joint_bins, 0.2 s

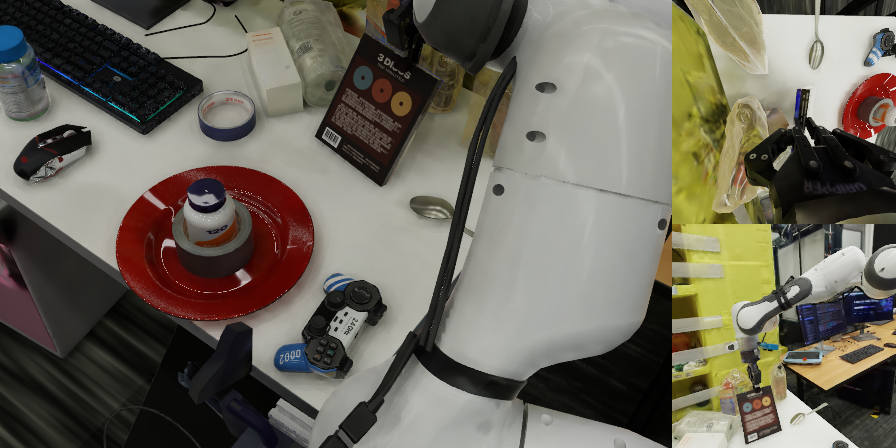R joints 17 46 21 -75 -5 109 -46, 574 393 143, -22 3 -98, -96 15 22, 19. Camera -229 -17 875, 53 35 -77, 56 -83 1

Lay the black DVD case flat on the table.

128 123 129 127 129 125 129 0
